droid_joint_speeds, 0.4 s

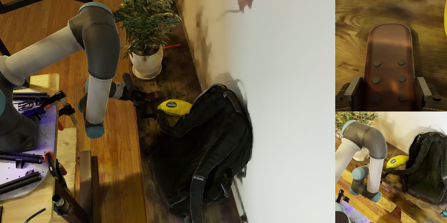R joints -174 -19 127 -248 -87 -3, 515 199 335, 75 13 -65, 17 -99 0, 41. Camera 469 -583 1333, 11 56 -82, 98 -20 0

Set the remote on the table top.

[0.00, 0.00, 0.00, 0.00, 0.00, 0.00, 0.99]
